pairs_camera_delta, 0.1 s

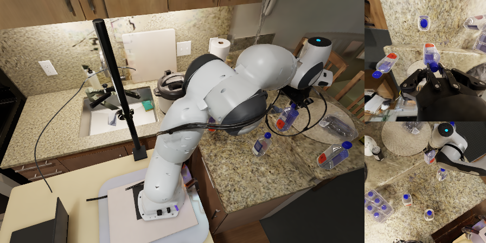R 542 -79 879, 25 55 80, -36 -71 61, 31. Camera 827, 0 -65 -76

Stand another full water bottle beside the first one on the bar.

position x=+58 y=+38 z=-47 rotation rx=+0.0 ry=+0.6 rz=+1.4 grip=-31
